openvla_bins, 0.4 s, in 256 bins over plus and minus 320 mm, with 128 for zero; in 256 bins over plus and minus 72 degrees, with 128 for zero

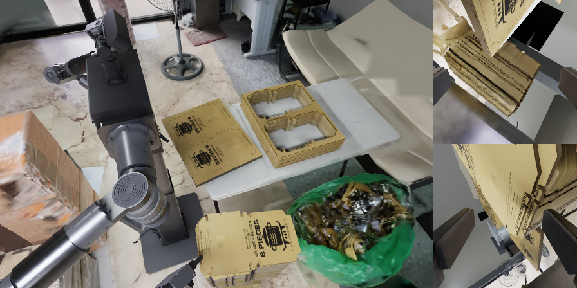R -74 414 939, 58 -29 76, -54 57 62, 52. L -275 12 1378, 82 57 2, 50 -70 -51, 79. Camera 1238, 0 -60 -80

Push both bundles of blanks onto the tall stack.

113 116 107 128 128 128 255 128 128 128 128 128 128 255
